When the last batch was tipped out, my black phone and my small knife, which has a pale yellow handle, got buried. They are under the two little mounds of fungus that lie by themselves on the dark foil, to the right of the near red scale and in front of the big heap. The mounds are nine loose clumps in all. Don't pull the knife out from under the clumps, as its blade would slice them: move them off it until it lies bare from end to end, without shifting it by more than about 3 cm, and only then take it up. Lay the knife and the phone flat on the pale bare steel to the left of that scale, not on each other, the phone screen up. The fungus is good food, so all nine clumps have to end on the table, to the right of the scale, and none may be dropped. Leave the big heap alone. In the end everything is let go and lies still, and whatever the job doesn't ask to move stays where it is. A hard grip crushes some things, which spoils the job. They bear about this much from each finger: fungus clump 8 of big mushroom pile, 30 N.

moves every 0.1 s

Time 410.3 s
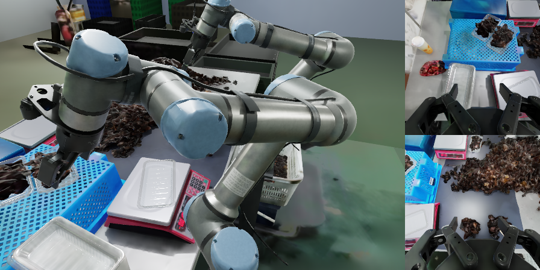C535 R480600524455588512529501596088 L426598351453587514530501595087

R506504511500500499500 L506505510500500499500
R512507522499500497500 L511509520499500498500
R522513540498500494500 L520518538499500496500
R527516549498500493500 L525522547498500495500
R532519559498501492500 L531527556498500494500
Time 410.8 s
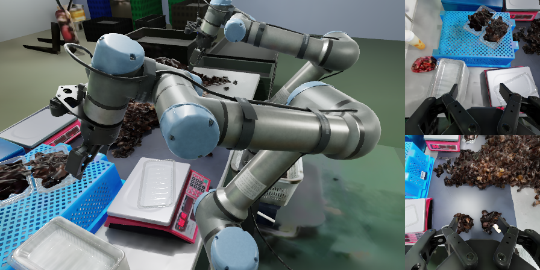C535 R489606538462592511529501596088 L434604365458590513530501595087

R533520561498501492500 L533527558498500494500
R534520563497500492500 L534528560498500493500
R534520563497500492500 L533529560498500493500
R534520563498500492500 L532529560498500493500
R534520563498501491500 L533529561498500493500
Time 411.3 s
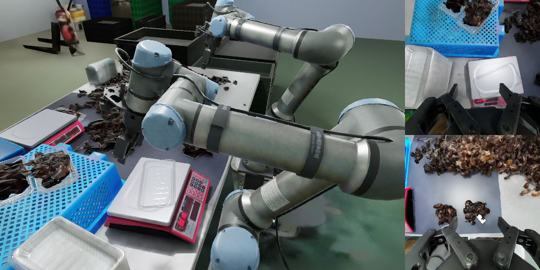C535 R504615567474596507530501596088 L449617393468594510530501595087

R535520562498500491500 L533529561498500493500
R535520563497500491500 L533529561498500493500
R535520563498500492500 L533528560498500494500
R534520563498501492500 L533527560498500494500
R535520562498500492500 L533528560498500494500
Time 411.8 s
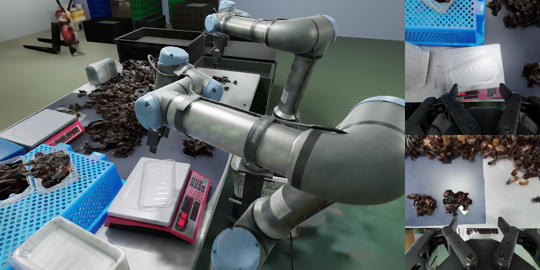C535 R520624596487599504530500595088 L465631421478597506531501595087

R535521563497500491500 L532528561498500493500
R532519558497500492500 L533528561498500493500
R529518554498501492500 L533528561498500493500
R522513539499500495500 L533529561498500494500
R517510529499500496500 L532529561498499494500
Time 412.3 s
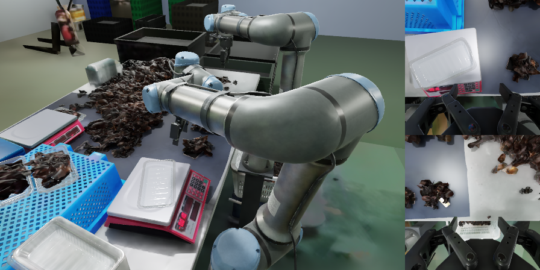C535 R533632619499600500530500595088 L480644449489599503531501595087

R508504514 L531530561499499495500
R503502507 L531530561499500495500
L531531561499500495500
L531531561499500495500
L528530557499500496500
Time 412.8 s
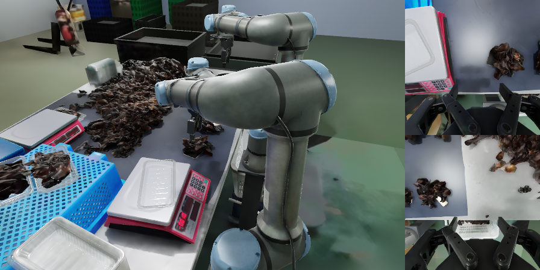C535 R535633622500600500530500595088 L494658476497600501530500595087

L526528552499500496500
L519521540499500497500
L515515529
L507507514
L503503506
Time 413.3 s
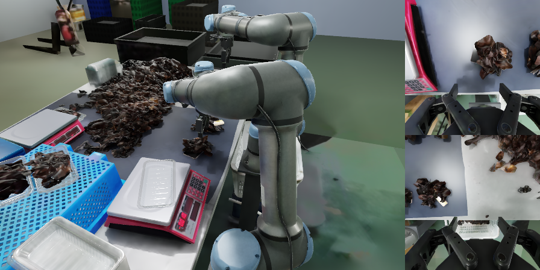C535 R534633622500600500530500595088 L501665491500600500530500595087

hold
hold
L510509507500500499491
L519517513500500499491
L533528522499501499476
L538533526499501500484
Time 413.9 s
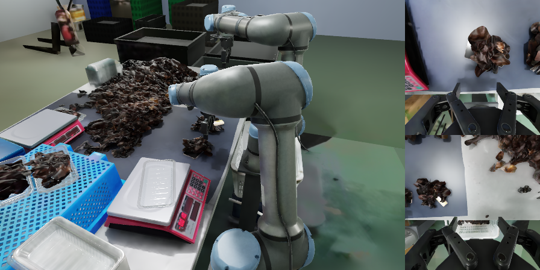C535 R534633622500600500530500595088 L509672496501600500531500595071

L536538524500501500476
L529539519500501500489
L516542510500500500491
L508544504
L501537500
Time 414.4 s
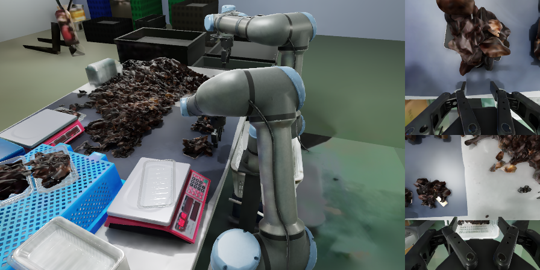C535 R534633622500600500530500595088 L518690502500600500531500595054

L501529500
L501522500
L501521499
L491514502
L482508505
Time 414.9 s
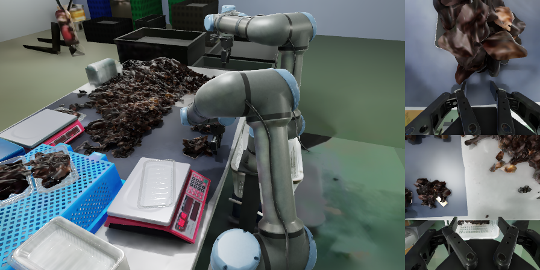C535 R534633622500600500530500595088 L517699503500600500531500595054

L472502509
L471502509
L469501510
L470501510
L469501510
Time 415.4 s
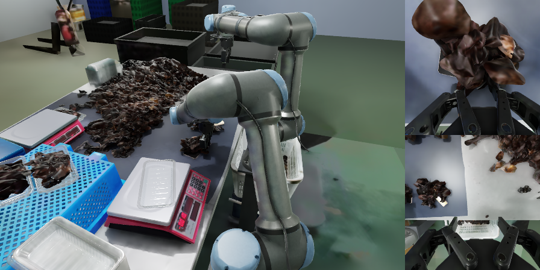C535 R534633622500600500530500595088 L504700507501600500531500595054

L470501510
L469501510
L469501510
L469501509
L470501509
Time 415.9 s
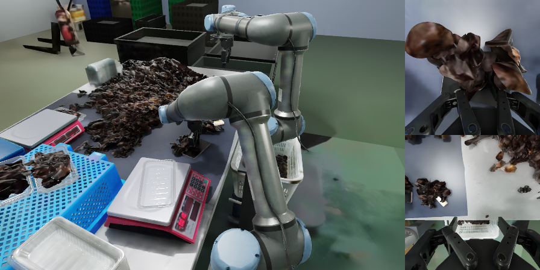C535 R534633622500600500530500595088 L490700512501600500531500595054

L470501510
L469501510
L469501510
L469501509
L470501509
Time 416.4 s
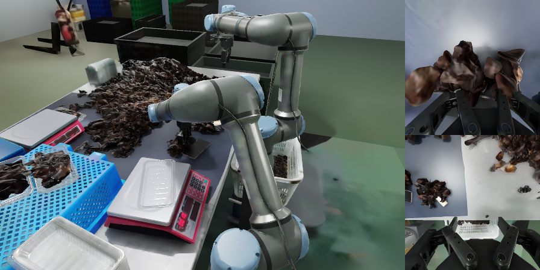C535 R534633622500600500530500595088 L476700517501600500531500595054

L469501509
L471501509
L472500509
L489489503
L504479498
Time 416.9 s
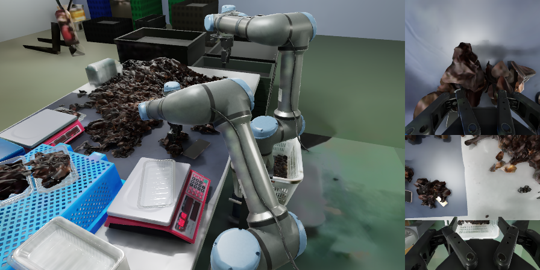C535 R534633622500600500530500595087 L466698520501600499531500595054

L512461496
L510450498
L510455496500511500500
L514468493500522500500
L516485491500535500513
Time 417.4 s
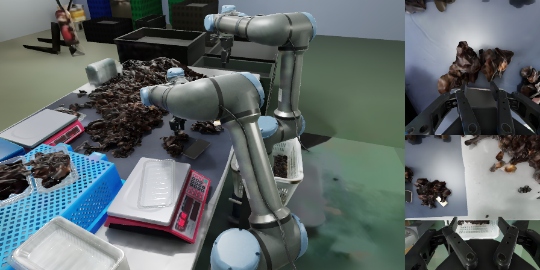C535 R534633622500600500530500595087 L471681517501600499548501588054

L516493490501539500513
L517499490501542500513
L518500489501541500500
L518501489500542500510
L518501489500542500510
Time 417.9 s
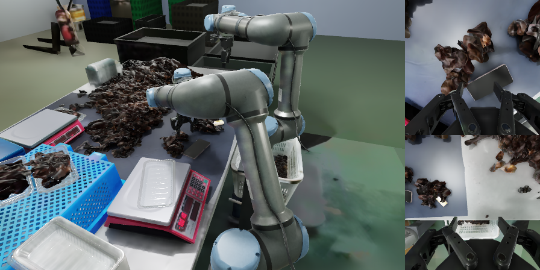C535 R534633622500600500530500595087 L479681512500600499592500540072

L518500490500542500510
L518501490500542500500
L517501489500542500510
L518501489500542500510
L518500489501541500510
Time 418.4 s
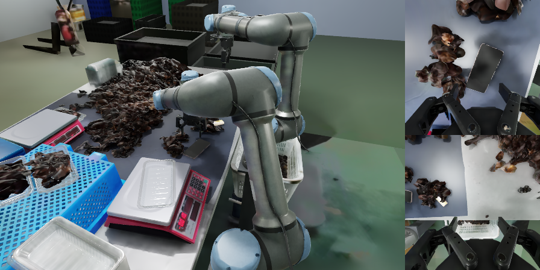C535 R534633622500600500530500595087 L487682507500600499597500474087

L517501490501540500500
L511500494500525500500
L505500498500510500500
hold
hold
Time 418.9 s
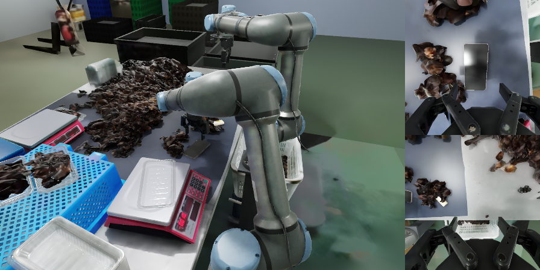C535 R534633622500600500530500595087 L491682506500600499585500448087

hold
hold
L503511506500501500500
L505523511
L507536514500502500500
L506540512
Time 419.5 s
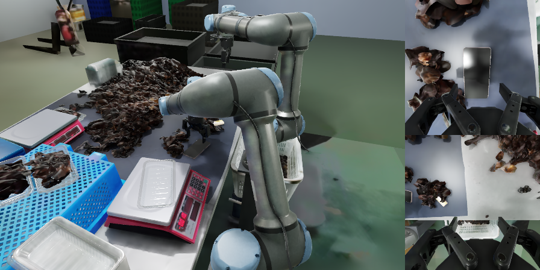C535 R534633622500600500530500595087 L492690509500600500585500447087

L504537507
L502533502
L501524499
L500519499
L500510500
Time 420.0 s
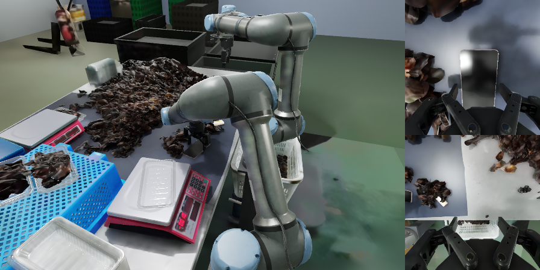C535 R534633622500600500530500595087 L493702510500600500584500446087

L500506500
L501503500500501500460
L501502501500501500460
L501501500500501500460
L501501500500500500460
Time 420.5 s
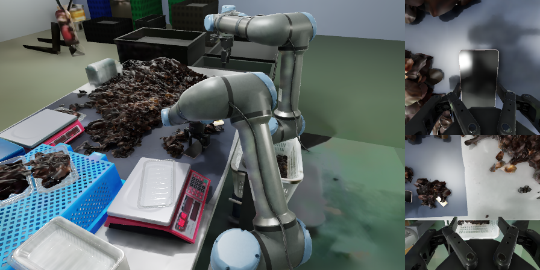C535 R534633622500600500530500595087 L493703510500600500584500446076

L501501500500500500460
L500501500500500500460
L506493497
L512485495
L513472496
